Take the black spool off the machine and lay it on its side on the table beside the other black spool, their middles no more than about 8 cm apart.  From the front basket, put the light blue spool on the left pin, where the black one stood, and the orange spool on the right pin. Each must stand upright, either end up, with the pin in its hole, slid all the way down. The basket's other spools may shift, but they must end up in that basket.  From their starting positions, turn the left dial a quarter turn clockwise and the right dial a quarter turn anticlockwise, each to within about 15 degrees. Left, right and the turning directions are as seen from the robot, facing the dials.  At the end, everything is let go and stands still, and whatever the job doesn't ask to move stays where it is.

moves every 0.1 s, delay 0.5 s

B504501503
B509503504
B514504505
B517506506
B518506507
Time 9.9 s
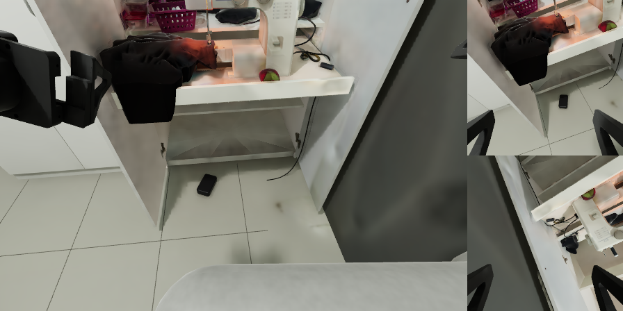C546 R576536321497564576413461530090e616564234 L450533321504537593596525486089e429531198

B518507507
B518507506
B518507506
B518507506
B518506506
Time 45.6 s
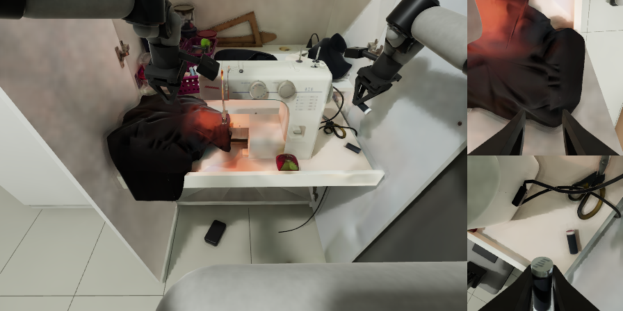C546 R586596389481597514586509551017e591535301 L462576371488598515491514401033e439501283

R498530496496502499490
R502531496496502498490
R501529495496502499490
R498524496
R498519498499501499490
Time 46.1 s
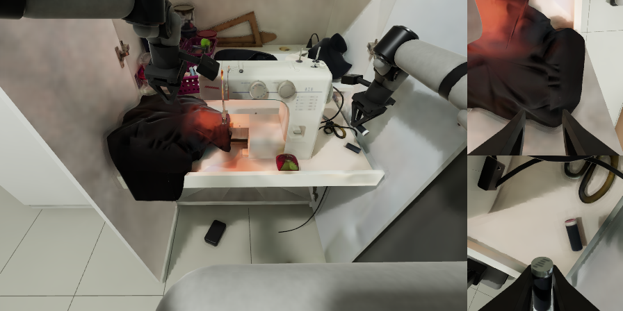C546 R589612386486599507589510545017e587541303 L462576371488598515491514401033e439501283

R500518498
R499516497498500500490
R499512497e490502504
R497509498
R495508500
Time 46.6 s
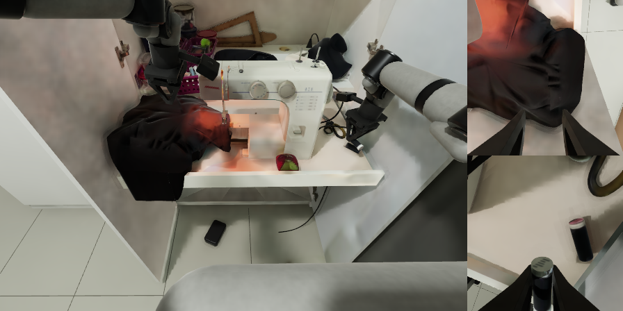C546 R590624384488599504591509541017e582546306 L462576371488598515491514401033e439501283

R497508500
R497509498
R498510497
R498507497
R497504498
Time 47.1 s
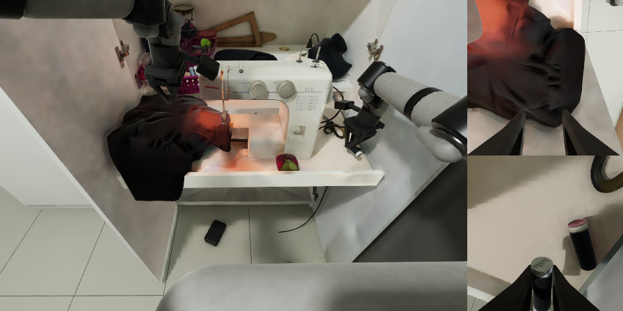C546 R591629384490599503591508541017e578547307 L462576371488598515491514401033e439501283

R497502498
R497502498
R498502498
R497502498
R498502499
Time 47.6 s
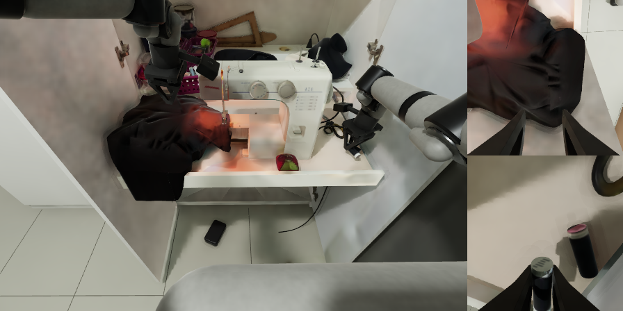C546 R591632384490599503591508541017e577548308 L462576371488598515491514401033e439501283

R499500499
R498500499
hold
hold
hold
hold
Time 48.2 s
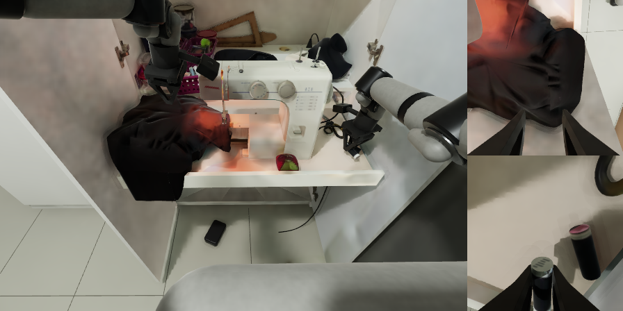C546 R590633384490599502591509541017e577549308 L462576371488598515491514401033e439501283

hold
R500502500
R500505500
R500505500
R498507499
R499507499
R499506499
R499506499
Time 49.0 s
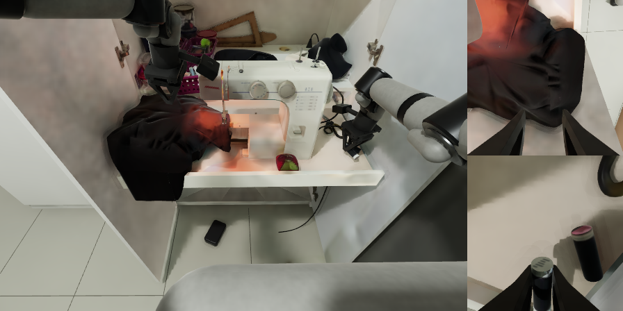C546 R591633384490599502591509541017e576549308 L462576371488598515491514401033e439501283

R499507499
R498506499
R499506498
R499505499
R499505499
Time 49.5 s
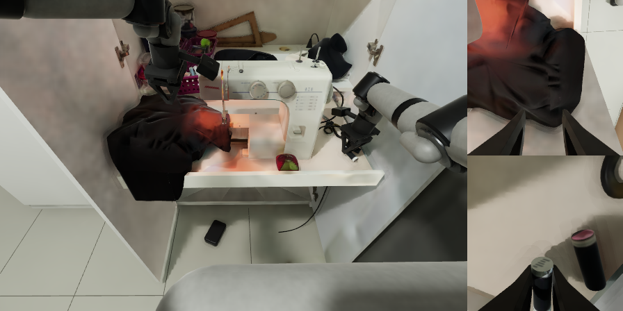C546 R591636384490599502591509541017e575551308 L462576371488598515491514401033e439501283

R498506499
R500500500
R500500500500500500490
hold
hold
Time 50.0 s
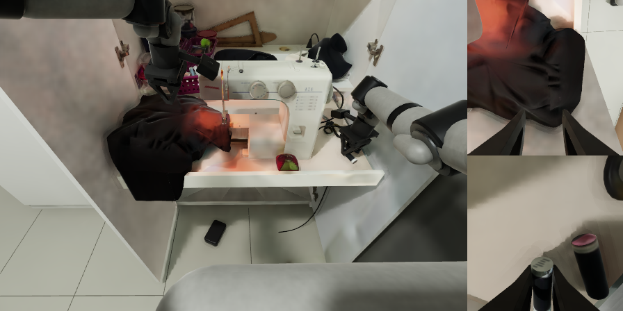C546 R591638384489599503591509541017e574553308 L462576371488598515491514401033e439501283

R500501499500500500514
R500501499500500500512
R500500500500500500510
hold
hold
hold
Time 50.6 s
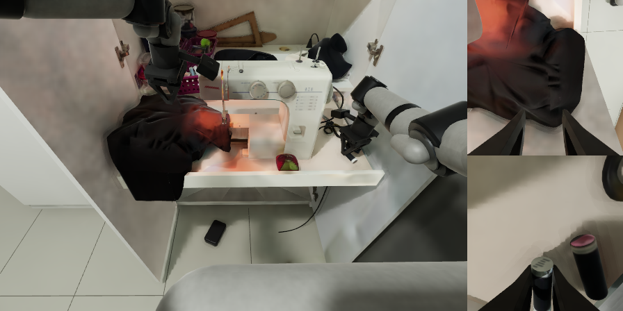C546 R591638384489599502591509541018e574553309 L462576371488598515491514401033e439501283

R500496500
R500493500
R502485500
R505475502
R508464500501501497500
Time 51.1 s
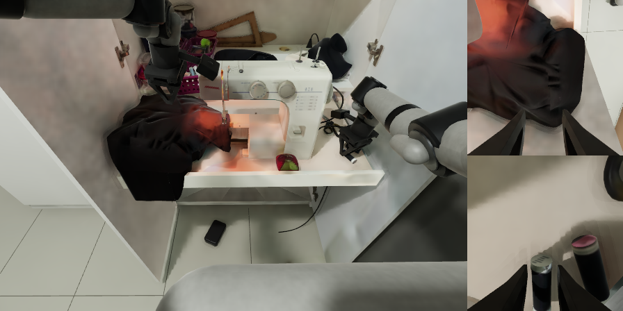C546 R591638384489599502591509541027e574553309 L462576371488598515491514401033e439501283

R509458497500500497500
R509453489500497495540
R510451481499494493540e542476477
R513454471497492491529e540473475
R515457465496492490510
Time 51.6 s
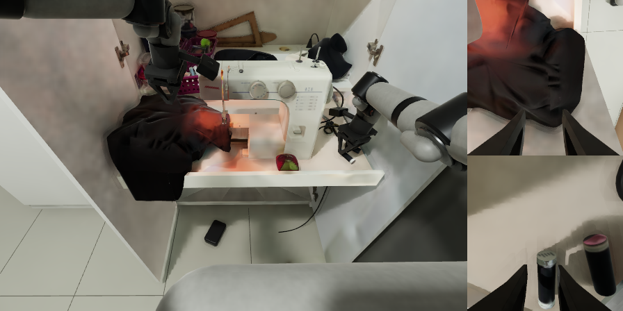C546 R589633382488599501590510542027e578548307 L462576371488598515491514401033e439501283

R510456465494493492500
R506452470494494493500
R503448475492497493500
R500446479489499494500
R500451487490500495500e472456499
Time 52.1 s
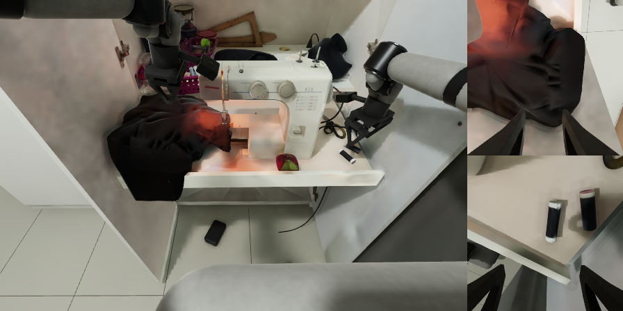C546 R592613372501600496584501554069e591534299 L462576371488598515491514401033e439501283

R496456493493500496500
R494473498497500499500
R495489501
R500497501
R500498500
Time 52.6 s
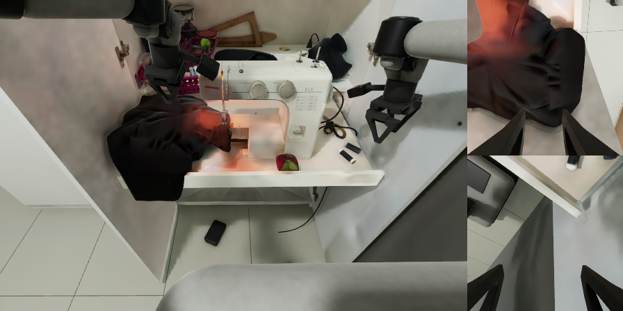C546 R595592357513597477581503558070e591517294 L462576371488598515491514401033e439501283

R500498500
hold
hold
hold
hold
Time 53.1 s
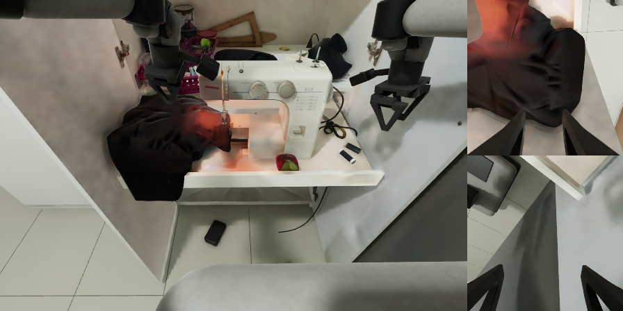C546 R593586356514596475581504558070e586510294 L462576372488598515491514401033e439501283

hold
B505499500
B510499500
B515499500
B518499500
B519500500
B519500500
B519500500
B519500500
B519501500
B519501500
B519501500
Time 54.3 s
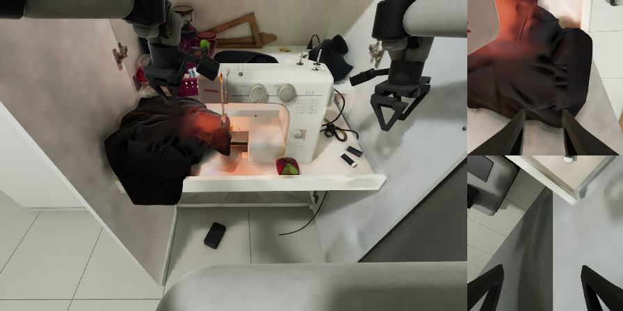C547 R592586358514596475581504559070e586510295 L461576372487598515491514401033e439502283

B519501500
B519500500
B519500500
B519500500
B519501500
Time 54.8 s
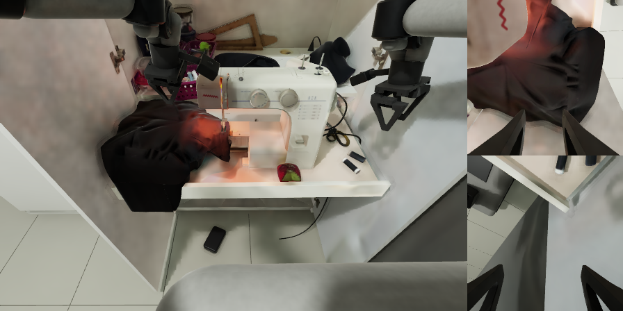C546 R588590357514596475581504558070e582514294 L457579371488598515491514401033e435505283

B519501500
B519501500
B519501500
B519500500
B519500500
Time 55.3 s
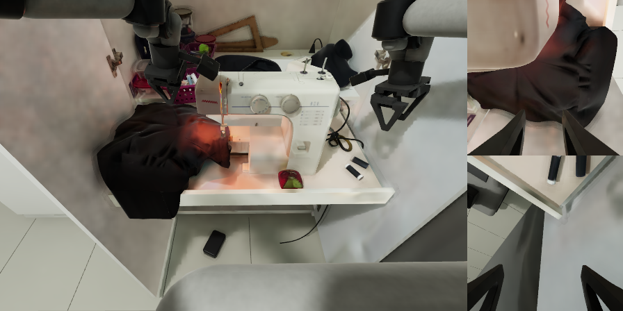C546 R594589363514596475581504558070e588513300 L463579378488598515491514401033e440505289

B519500500
B519501499
B519501499
B519501500
B519500500
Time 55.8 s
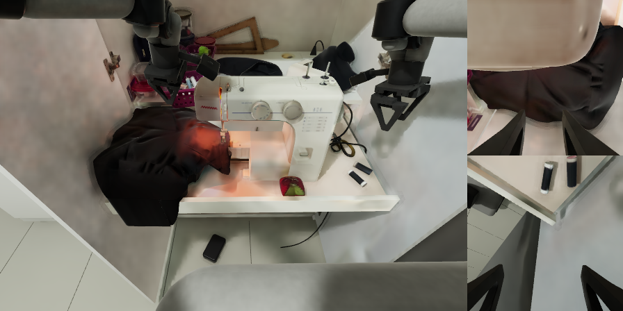C546 R595588357514596475581504559070e589512294 L464578372487598515491514401033e441503283

B519500500
B519500500
B519501500
B519501500
B519501500
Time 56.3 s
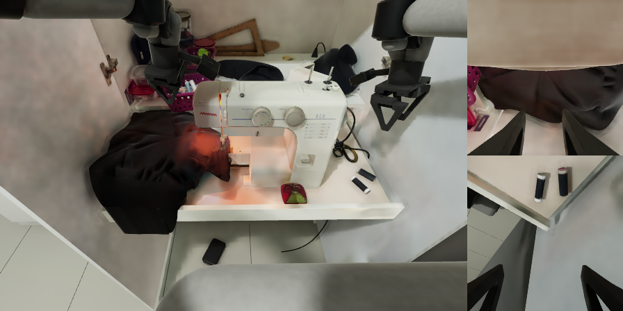C546 R595583358514596475581504558070e589507295 L464573373487598515491514401033e442498284

B519501500
B519500500
B520500500
B520500500
B520501500
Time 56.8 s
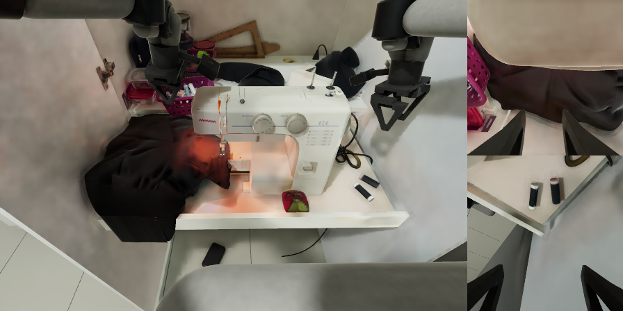C546 R592586358514596475581504559070e586510295 L461576372487598515492514401033e439502282

B519501500
B519501500
B519501500
B519500500
B519500500
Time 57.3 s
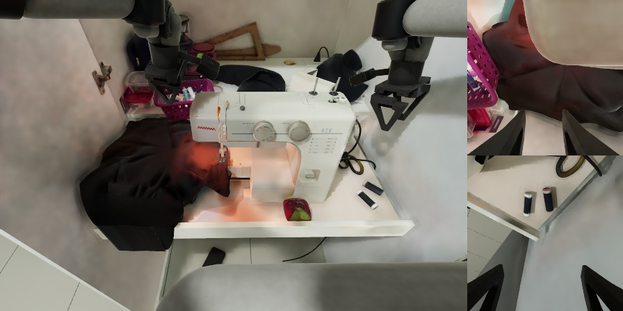C546 R593587358514596475581504558070e586511295 L462577373488598515490514401033e439502284

B519500500
B519501500
B519501500
B519501500
B519501500
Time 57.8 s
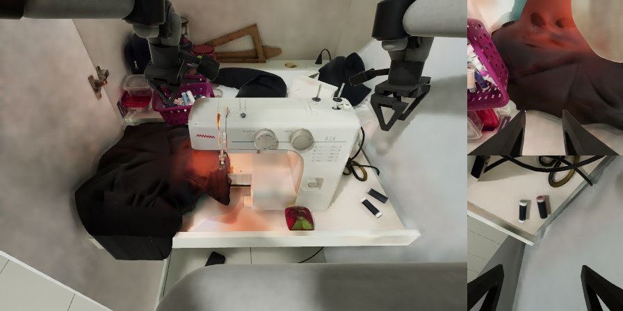C546 R591585358514596475581504558070e584510295 L460575373487598515491514401033e437501284

B519500500
B519500500
B519500500
B519501500
B519501500
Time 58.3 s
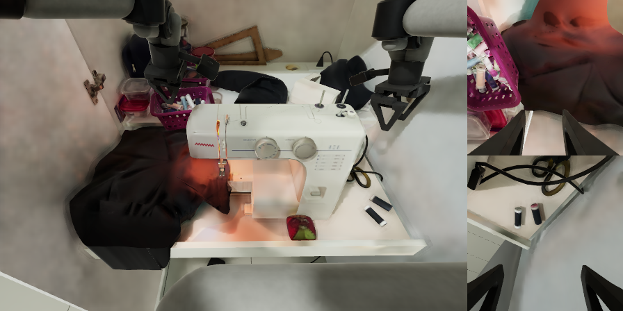C546 R592588358514596475581504558070e586512295 L461578372487598515491514401033e439503283

B519501500
B519501500
B519500500
B519500500
B519500500
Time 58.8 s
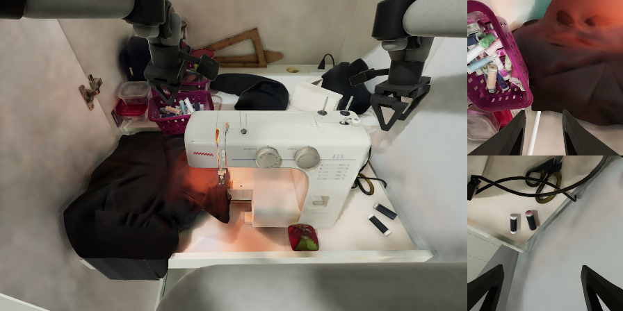C546 R594586358514596475581504558070e587510295 L463576373488598515490514401033e440501284

B519501500
B519501500
B519501500
B519500500
B519500499
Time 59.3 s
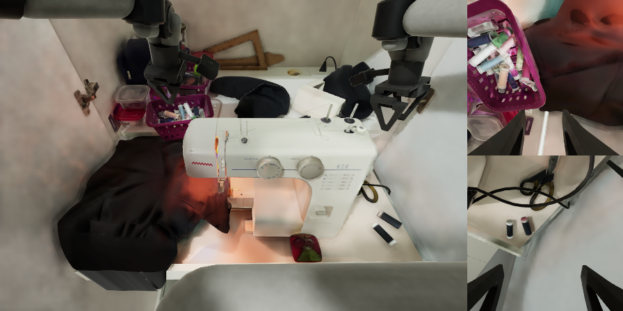C546 R594586355513596475582504558070e587510292 L463576371488598515490514402033e439501282

B519500500
B519501500
B519501500
B519501500
B519501500
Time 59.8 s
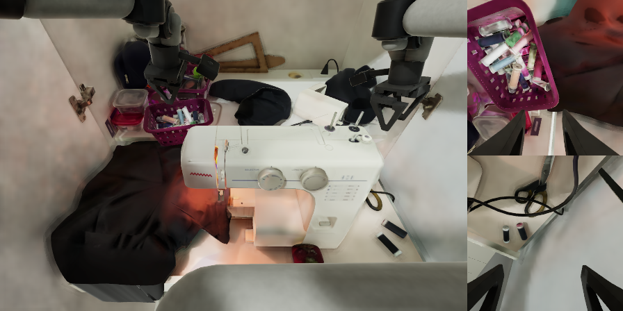C546 R595587359514596475581504558070e588511296 L464577375488598515490514401033e441502286

B514500500
B509500500
hold
hold
hold
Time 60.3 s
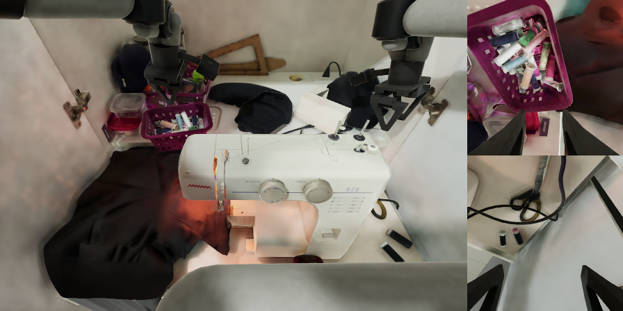C546 R593585359514596475581504559070e587509296 L462575373487598515491514401033e440500283

hold
L499502502500501500495
L497506503500503501495
L492515507500506502500
L490523510499508502500
L487531511498510503500
L488530511499511504500
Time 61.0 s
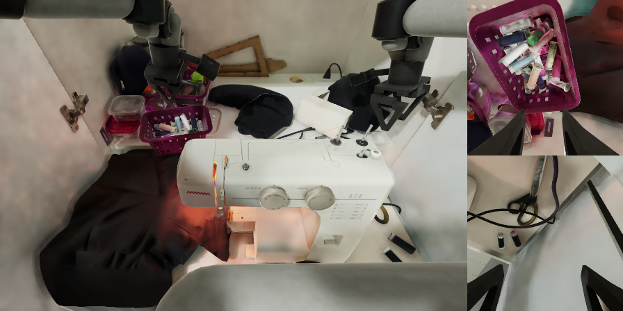C546 R593586353513596475582504557070e586510290 L463576369488598515490514402031e439502281

L492521506499507502500
L493517505499506502500
L493516507500506502500
L493515507500505502500
L495515505499505501500
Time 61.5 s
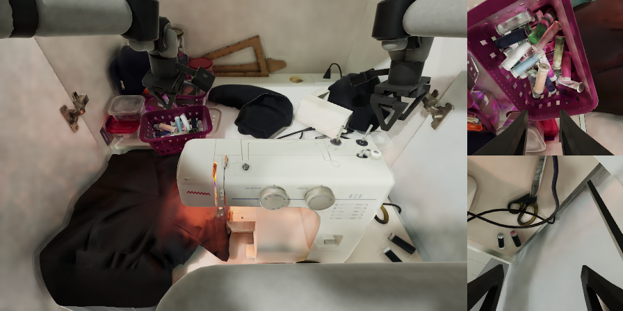C546 R593586353513596475582504557070e586510290 L458586374486597517474513404028e439506284

L497509504499503501500
L497507503500502501500
L498505504500503501500
L497506504
L496507504500502500500
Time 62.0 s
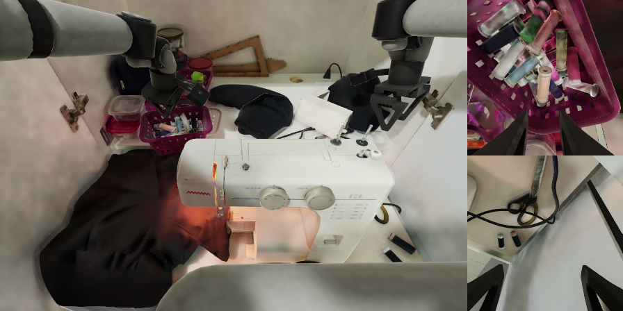C546 R593586353513596475582504557070e586510290 L455594377485597517464510407028e439511287

L497507504500503500500
L497505503500503501500
L499502502
L500501502
hold
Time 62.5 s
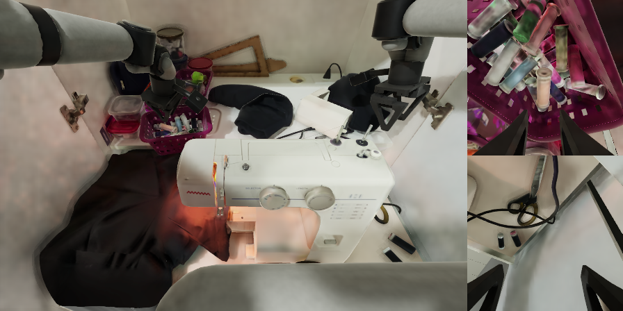C546 R593586353513596475582504557070e586510290 L454597378484597517461509408028e439513289

hold
hold
hold
hold
hold
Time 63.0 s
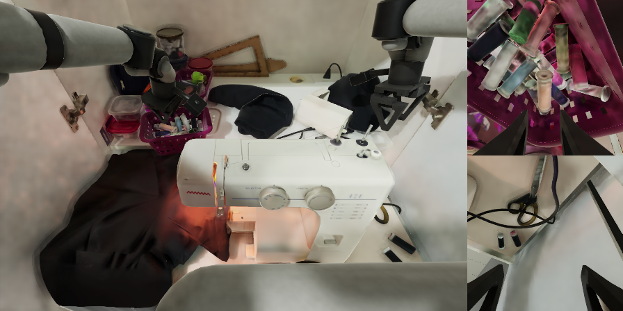C546 R593586353513596475582504557070e586510290 L453598378483597517458509409028e440514289

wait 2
L500502501
L500505501
L500511500501500501500
L499514500
L499512499
L498512498
L497509499
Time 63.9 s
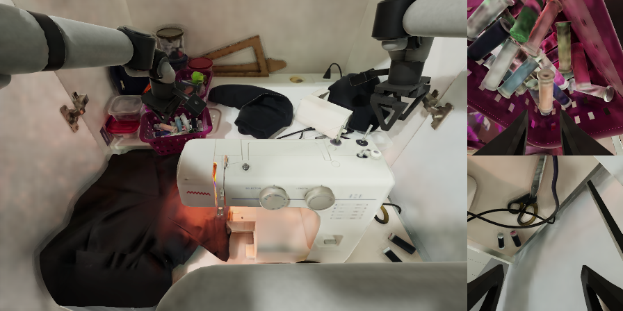C546 R593586353513596475582504557070e586510290 L453599379484597517458509410028e440515290

L497508499
L497509499
L497506499
L498506499
L498507499
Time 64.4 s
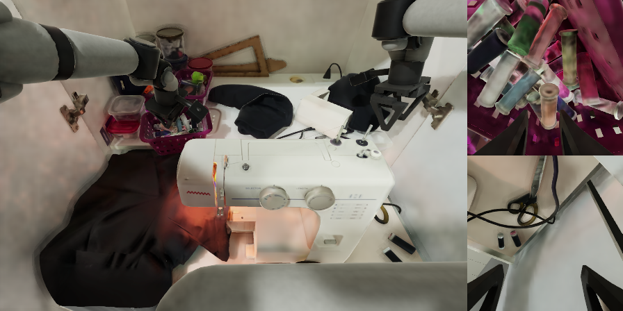C546 R593586353513596475582504557070e586510290 L454604380484597519458510410028e440517291

L497506499
L497503498500499501471
L497500499500499501471
L498500498499499501484
L499501498499500501484
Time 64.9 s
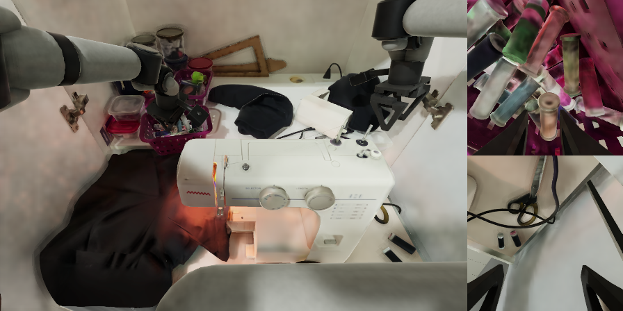C546 R593586353513596475582504557070e586510290 L454607380484597519457510410028e440519292

L498501498499500501484
L498500498
L498500499
L498500499
L498500499
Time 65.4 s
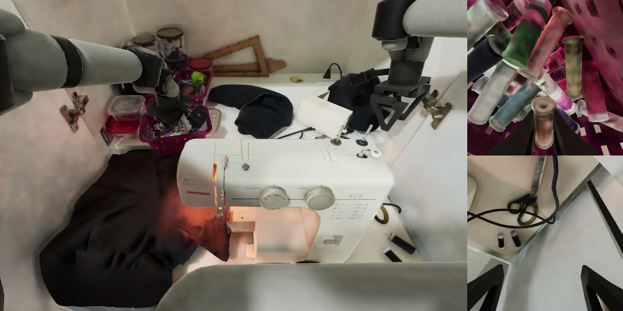C546 R593586353513596475582504557070e586510290 L454608380484597519458511410016e441519292

L498500499
hold
L499497499
L499495499
L500487500
L501480500
L503476502
L509478501
L518473496500501494490
L524466491499500491490
